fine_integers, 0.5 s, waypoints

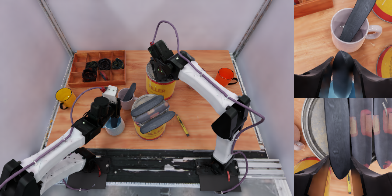R 377 -47 220, 62 9 -78, 30 -95 13, 36. L 270 183 118, 84 -24 -48, -27 -96 0, 36. Camera -118 12 854, 51 2 -86, 2 -100 -2
37669,-4651,21957,29017,5158,10351,3629,27013,18321,11779,25680,-3474,15155,3588

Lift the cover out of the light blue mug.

37588,-4659,22072,28999,5133,10384,4921,26964,18235,11788,25639,-3589,15167,0
